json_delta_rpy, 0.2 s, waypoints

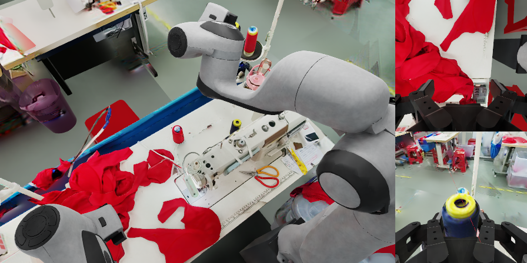R 648 -406 449, 27 -82 -51, -95 -32 0, 45. L 324 265 297, -3 1 -100, -100 0 3, 85. Camera 143 91 1037, 40 -28 -88, -57 -82 0

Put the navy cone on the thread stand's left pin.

{"right": {"position": {"x": 44.7, "y": -14.2, "z": 24.3}, "rotation": {"roll": -0.4, "pitch": -0.3, "yaw": 1.5}, "grip": 0.06}}
